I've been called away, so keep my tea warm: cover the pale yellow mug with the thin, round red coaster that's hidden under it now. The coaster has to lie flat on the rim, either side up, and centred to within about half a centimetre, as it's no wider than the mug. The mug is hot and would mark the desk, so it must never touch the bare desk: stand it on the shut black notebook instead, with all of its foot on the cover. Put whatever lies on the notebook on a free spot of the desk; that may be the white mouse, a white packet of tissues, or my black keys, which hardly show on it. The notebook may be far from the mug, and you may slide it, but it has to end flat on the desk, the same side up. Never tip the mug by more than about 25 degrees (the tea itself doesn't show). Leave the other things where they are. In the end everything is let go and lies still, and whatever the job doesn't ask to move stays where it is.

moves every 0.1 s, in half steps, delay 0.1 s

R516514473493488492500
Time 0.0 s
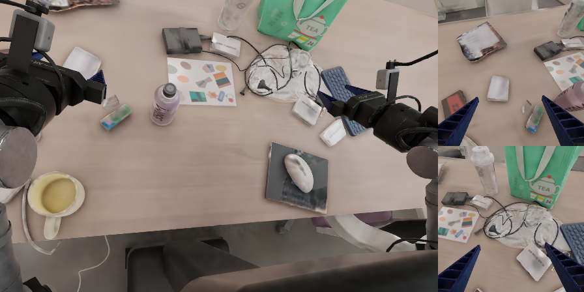C567 R625623335472557577594501534104e663596222 L469624323516557580598498481103e466612211

R531526446485476481500
R555540421476468472500
R564550404470460466500
R570552400470458464500
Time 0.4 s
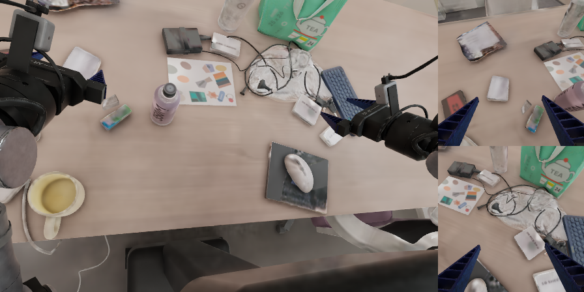C567 R631629322467571562584493553104e671585218 L469624323516557580598498481103e466612211

R568552398470458466500
R569550396470458466500
R569550396470458466500
R564550398470458466500
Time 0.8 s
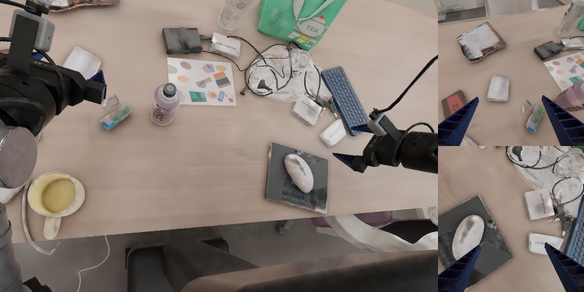C567 R645640301472589535560488579104e677571215 L469624323516557580598498481103e466612211

R564550398470458466500
R556544407472462470500
R547538417476466474500
R534528440483474481500
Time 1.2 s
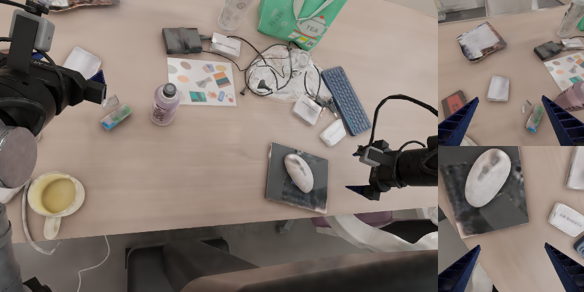C567 R657649282487599510532495595104e679563214 L469624323516557580598498481103e466612211

R523522453487484487500
R511510477492492494500e503476508
R503504490e503480508
hold
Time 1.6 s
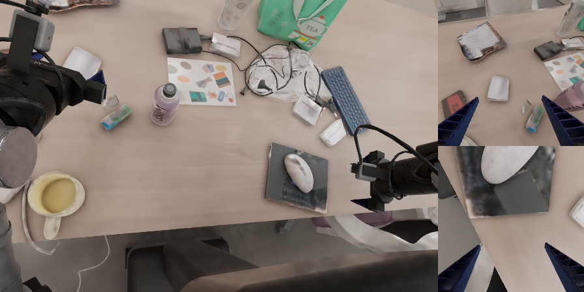C567 R661653274495600501521500598104e679560215 L469624323516557580598498481103e466612211

hold
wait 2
R496532496
R492564494500498500500
R490586493
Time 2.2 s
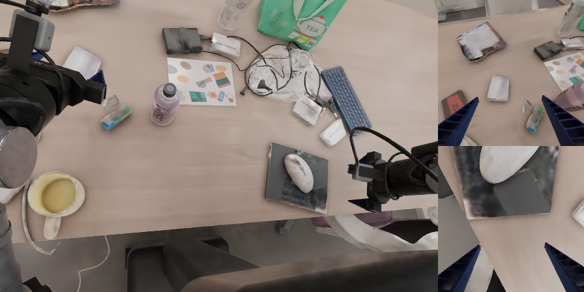C567 R661655274495600501521500598104e679560216 L469624323516557580598498481103e466612211

R492592498
R476564503e493536522
R461536508e494522526
R439512514502494500500
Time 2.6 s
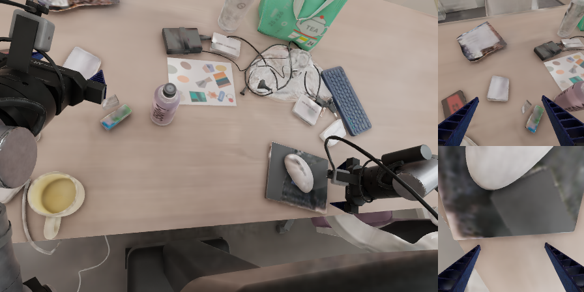C567 R658672273495600501521500598104e677571219 L469624323516557580598498481103e466612211

R415504511500492500500
R399498512502490502500
R401498512502490502500
R403500512500490502500
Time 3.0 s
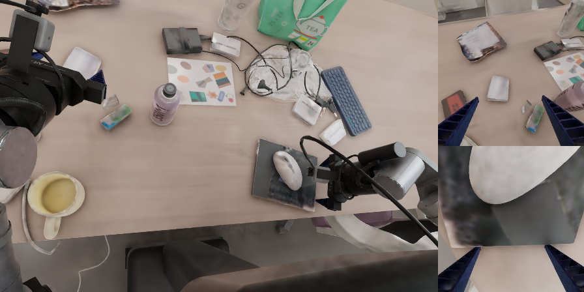C567 R642673275496600501517500599104e674579224 L469624323516557580598498481103e466612211

R401498514500488502500
R401498512500488502500
R403498512502490502500
R405498512502490502500
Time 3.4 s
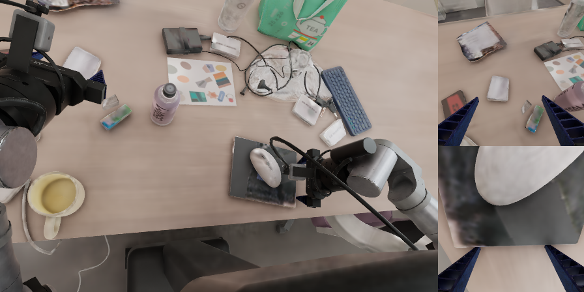C567 R623673277496600500510500599104e667590232 L469624323516557580598498481103e466612211

R403498512500490502500
R405498512500490502500
R407498512500490500500e446524563
R419500509500492500500e454512561
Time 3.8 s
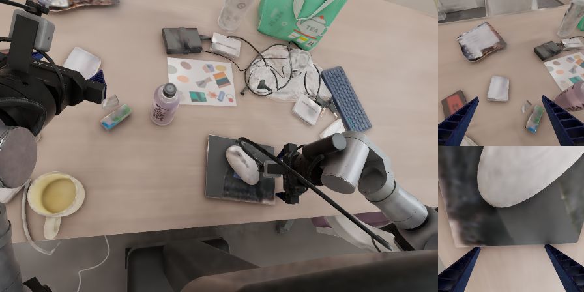C567 R604673279495600500504500600104e656599241 L469624323516557580598498481103e466612211

R429498510500492500500
R449500507500494500500
R462498506
R484500503e495490524
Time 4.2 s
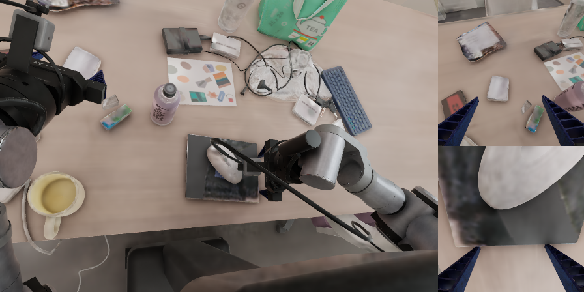C567 R592673281495600500500500600104e648602250 L469624323516557580598498481103e466612211

R492498503e503486520
R500498504
hold
hold
